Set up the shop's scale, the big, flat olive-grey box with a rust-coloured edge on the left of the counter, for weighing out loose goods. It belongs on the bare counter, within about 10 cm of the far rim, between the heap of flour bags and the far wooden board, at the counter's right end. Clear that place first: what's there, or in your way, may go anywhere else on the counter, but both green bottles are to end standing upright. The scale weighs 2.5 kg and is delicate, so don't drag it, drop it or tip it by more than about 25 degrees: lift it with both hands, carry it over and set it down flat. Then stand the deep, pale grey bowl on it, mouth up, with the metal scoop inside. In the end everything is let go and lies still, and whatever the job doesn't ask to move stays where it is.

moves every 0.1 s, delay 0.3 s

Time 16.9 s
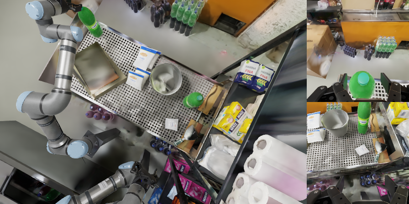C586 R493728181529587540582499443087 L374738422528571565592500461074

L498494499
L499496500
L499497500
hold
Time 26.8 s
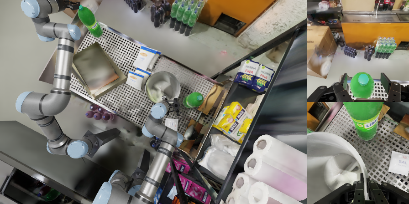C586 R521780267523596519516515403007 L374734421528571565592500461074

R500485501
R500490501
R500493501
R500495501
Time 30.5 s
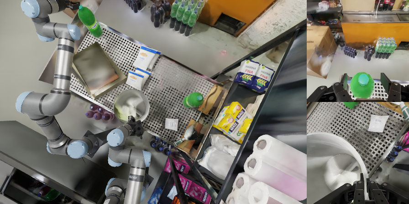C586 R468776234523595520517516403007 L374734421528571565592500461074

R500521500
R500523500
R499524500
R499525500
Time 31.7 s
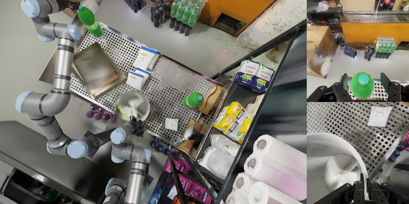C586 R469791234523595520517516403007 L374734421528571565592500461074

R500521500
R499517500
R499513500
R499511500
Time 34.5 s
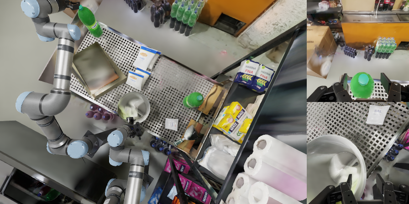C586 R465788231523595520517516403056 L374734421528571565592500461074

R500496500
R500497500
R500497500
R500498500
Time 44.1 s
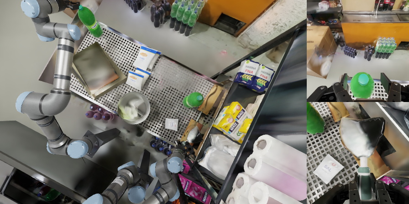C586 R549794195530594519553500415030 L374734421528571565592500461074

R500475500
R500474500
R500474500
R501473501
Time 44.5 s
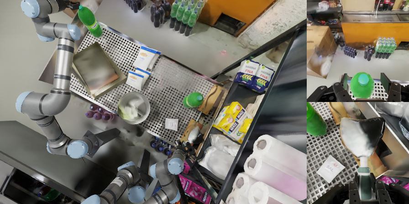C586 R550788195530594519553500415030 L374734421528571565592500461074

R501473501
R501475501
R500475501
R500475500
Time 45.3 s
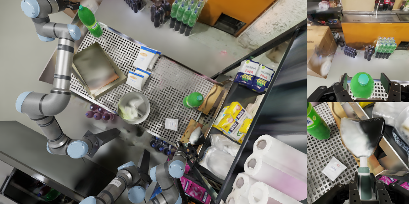C586 R550777195530594519553500415030 L374734421528571565592500461074

R500475501
R501481501
R501487501
R500492500
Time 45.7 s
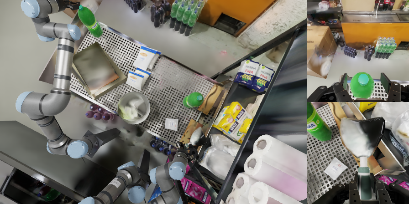C586 R549771195530594519553500415030 L374734421528571565592500461074

R500495500
R500496500
R500497500
hold
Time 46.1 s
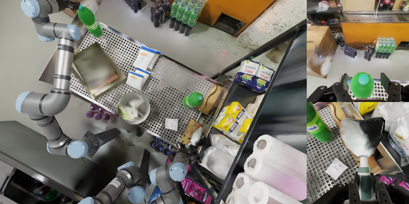C586 R550768195530594519553500415030 L374734421528571565592500461074

hold
hold
hold
hold
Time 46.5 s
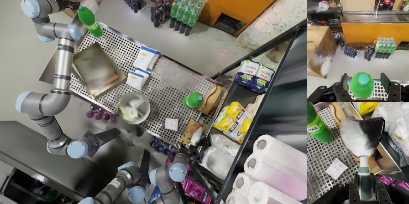C586 R550767195530593519553500415030 L374734421528571565592500461074

R498501503
R492502512
R483504525500501501490
R470507541499501503490
R456509557499501504490
R440511571498501504490
R423514581498500504490
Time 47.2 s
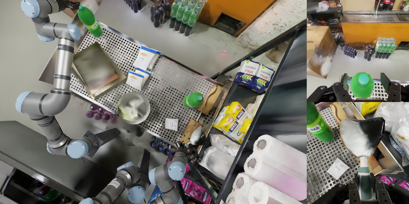C586 R548767198530594519553500415030 L374734421528571565592500461074

R406516588497500503490
R423513568498500502490
R410514568
R397516567498500500490
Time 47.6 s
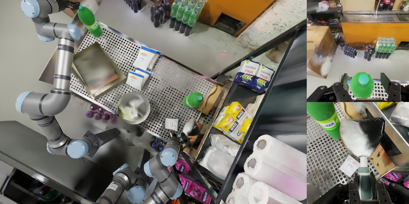C586 R534769213527595518552501415030 L374734421528571565592500461074

R378519568
R400516553
R391517548500500498490
R384518541
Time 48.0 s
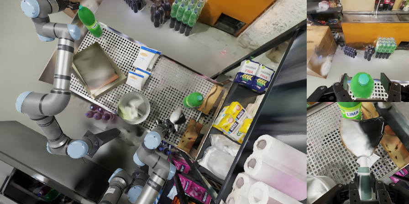C586 R516772229526595516552501415030 L374734421528571565592500461074

R375519536501500496490
R401515526501500497490
R402515519502500497490
R410514513502500497490
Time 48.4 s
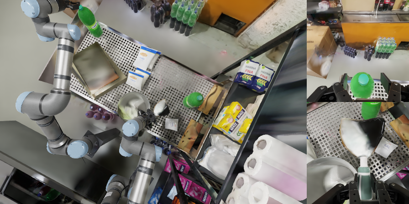C586 R489776242526595516552500415030 L374734421528571565592500461074

R418513509502499497490
R434511506
R455508503
R474505502
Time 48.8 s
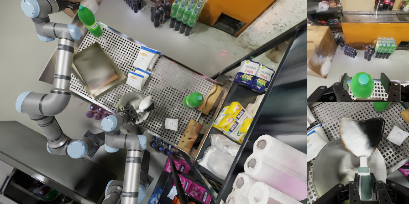C586 R461780249529594517552500415030 L374734421528571565592500461074

R487503501
R494502500
R497501500
hold
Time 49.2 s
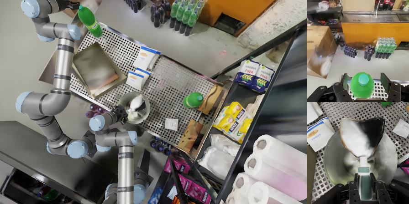C586 R448782250530593519553500415030 L374734421528571565592500461074

hold
hold
hold
hold
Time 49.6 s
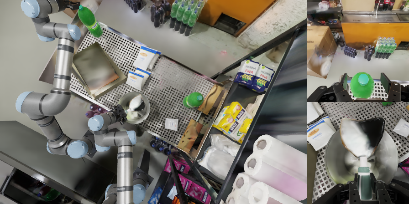C586 R447782250531593519553500415030 L374734421528571565592500461074

hold
R501506500497500507490
R502511501493500513490
R502515501489500519490
R502518501486500523490
R502519501485500525490
R502520501484500527490
R502520501484500527490
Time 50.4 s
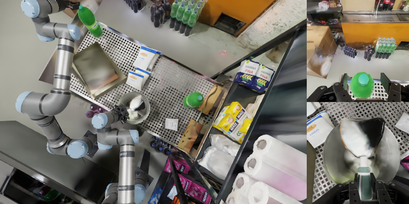C586 R447785250522596514553500415030 L374734421528571565592500461074

R502519502484500527490
R501519502484501527490
R501519502484501527490
R501520502487501523490
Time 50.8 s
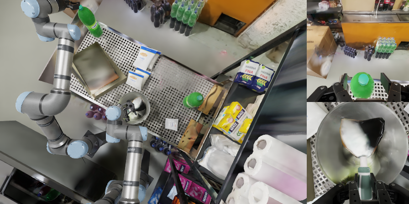C586 R448790251501600500553499415030 L374734421528571565592500461074

R502521502489500519490
R502522502492500515490
R502522501493500512490
R502519501495500508490
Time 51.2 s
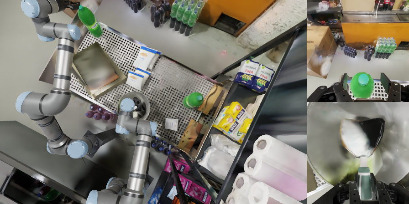C586 R448795251480597487552499415030 L374734421528571565592500461074

R501515501497500505490
R501512501499500503490
R501509501
R501507501500500501521
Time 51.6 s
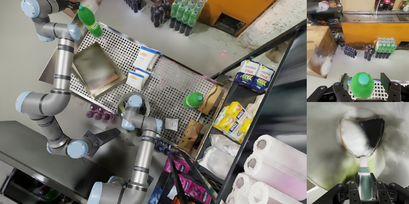C586 R449800251470593481552500415030 L374734421528571565592500461074

R500506500500500501521
R500504500500500500521
R500502500500500500521
R500501499500500500517
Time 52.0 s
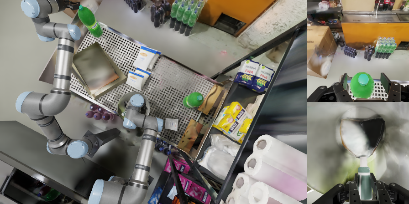C586 R449802252468593480552500415030 L374734421528571565592500461074

R500501499
R500495499
R500489500
R501483500
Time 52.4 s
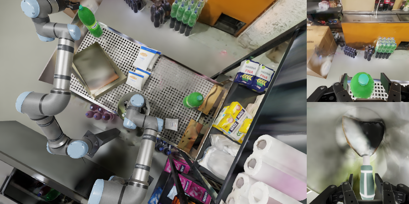C586 R449802252468593480552500415051 L374734421528571565592500461074

R502477502
R502474502
R502473502
R502473502
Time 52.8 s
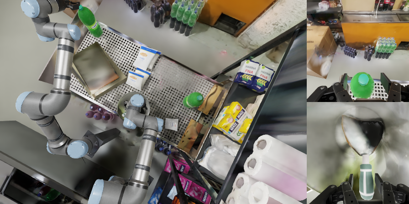C586 R449801251468593480552500415051 L374734421528571565592500461074

R502476502
R502476502500500500505
R502476502500500500505
R502474501500500500505
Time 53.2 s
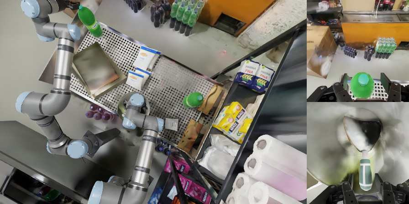C586 R449796252468593480552500415051 L374734421528571565592500461074

R502473501501500500505
R502473501
R502473502
R502473502
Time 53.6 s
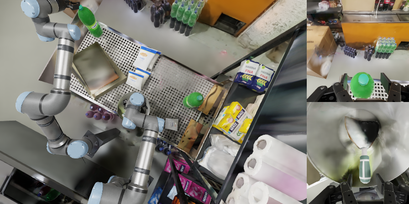C586 R450790252468593480552499415055 L374734421528571565592500461074

R502476502
R502482501
R501487501
R501492500
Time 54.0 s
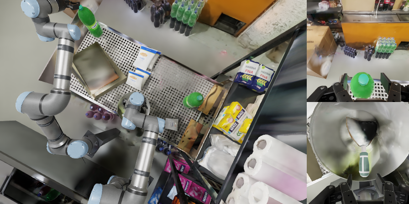C586 R450785252468593480552500415056 L374734421528571565592500461074

R501494500
R500496500
R500497501
R500497501
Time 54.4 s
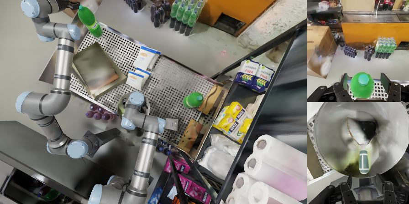C586 R450782252468593480552500415056 L374734421528571565592500461074

R500498501
hold
hold
hold
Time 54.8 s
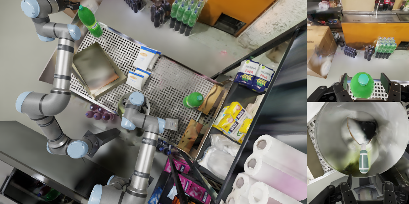C586 R450781252468593480552500415056 L374734421528571565592500461074

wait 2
R504501502501500500500
R517500510506499498500
R538498522512497496500
R564495535520495493500
R591490545527493488500
R617482552533492483500
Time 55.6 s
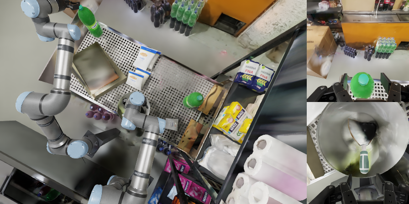C586 R452780254469593482553502415056 L374734421528571565592500461074

R597484541527494485500
R613476539529493480500
R628467535530493475500
R605471525524494479500
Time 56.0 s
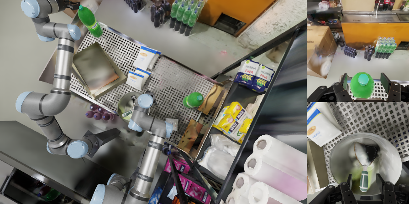C586 R471778264477597501558514419056 L374734421528571565592500461074

R622461520525494474500
R634451512525495469500
R608459507519496474500
R618450498519497470500
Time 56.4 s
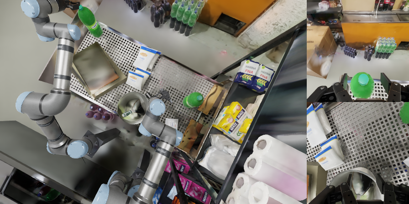C586 R498772273493597523565522427056 L374734421528571565592500461074

R620444489518498467500
R595455488513499474500
R596450481512500472500
R588451477510500473500
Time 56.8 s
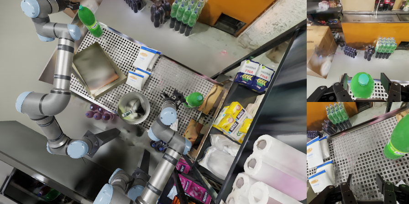C586 R523762276511591539572520434056 L374734421528571565592500461074

R580453475509501474500
R563462478506501479500
R543474483504501486500
R525485489502501492500
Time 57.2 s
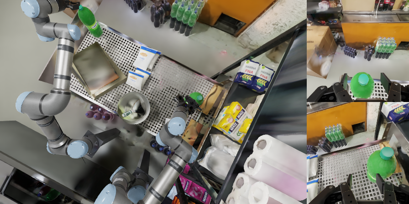C586 R551749272533579551577509436056 L374734421528571565592500461074

R513493494501501496500
R506497497
R503499498
R502500499
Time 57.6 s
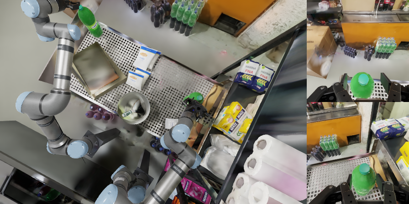C586 R562741268544572554577501436056 L374734421528571565592500461074

hold
hold
hold
hold
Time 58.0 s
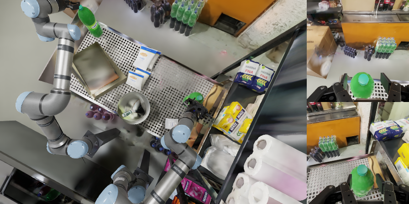C586 R564740267545571554577500436056 L374734421528571565592500461074

hold
R502505503
R504509507
R506514510
R508517512
R508515512
R509516513500500500494
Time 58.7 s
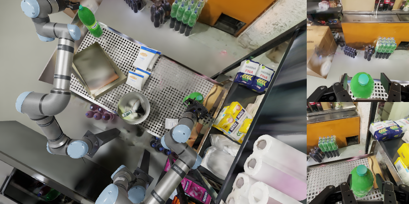C586 R564741268545571554576500435056 L374734421528571565592500461074

R509516513500500500494
R509517514500500500494
R510517514
R509516513
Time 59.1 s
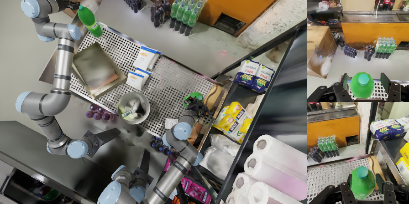C586 R566745270545571554576500435056 L374734421528571565592500461074

R507513511
R506510509
R504508507500500500460
R504507506500500500460
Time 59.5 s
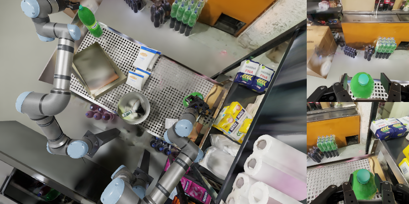C586 R569749273545571554576500435050 L374734421528571565592500461074

R503505505500500500460
R502503504
R501502503500500500463
R500502502500500500468
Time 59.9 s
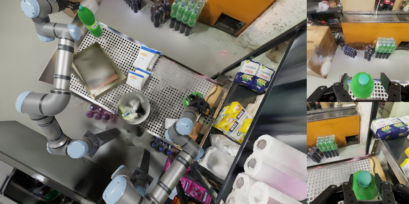C586 R570751275545571554576500435043 L374734421528571565592500461074

R500502501500500500468
R500502501500500500468
R500496500
R499490500
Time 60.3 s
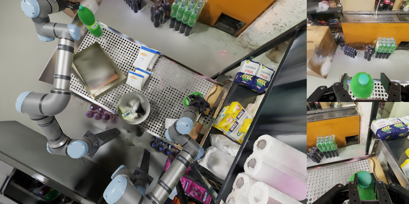C586 R570752276546571554576500435031 L374734421528571565592500461074

R499484500
R499478500
R500477500
R500472501
